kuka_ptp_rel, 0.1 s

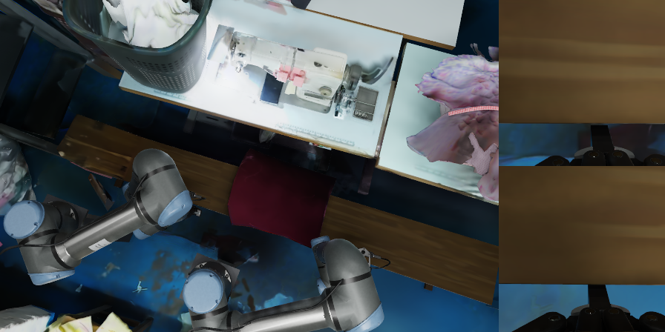R joints -144 -166 -102 11 98 -59, 265 -825 416, 24 -11 -96, 8 -99 14, 0. L joints -133 -171 -123 39 95 -49, 232 -78 413, 24 -11 -97, 9 -99 13, 0. Camera 170 -370 2155, 19 7 -98, 36 -93 0

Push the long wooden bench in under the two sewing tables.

R: PTP_REL {A1 0.08, A2 0.01, A3 0.09, A4 -0.07, A5 -0.02, A6 0.08}
L: PTP_REL {A1 0.11, A2 0.04, A3 0.04, A4 -0.07, A5 -0.01, A6 0.10}
